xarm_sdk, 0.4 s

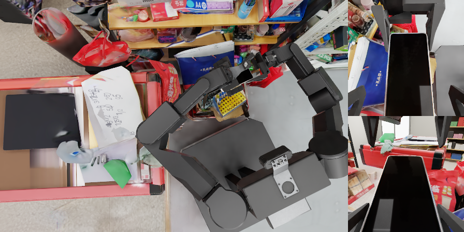R 410 -149 528, -1 100 -3, 100 1 0, 79. L 412 -73 598, 1 -54 -84, -100 0 -1, 99. Camera 289 255 1654, 7 -4 -100, -43 -90 0
right.set_servo_cartesian([410.0, -149.1, 528.3, 178.1, -88.2, 92.3])
right.set_gripper_position(668)
left.set_servo_cartesian([412.0, -73.1, 598.4, -179.5, -32.9, -90.2])
left.set_gripper_position(844)

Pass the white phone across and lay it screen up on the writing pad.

right.set_servo_cartesian([410.0, -149.6, 528.3, 178.3, -88.1, 92.1])
right.set_gripper_position(321)
left.set_servo_cartesian([411.4, -79.4, 581.5, -179.5, -33.0, -90.4])
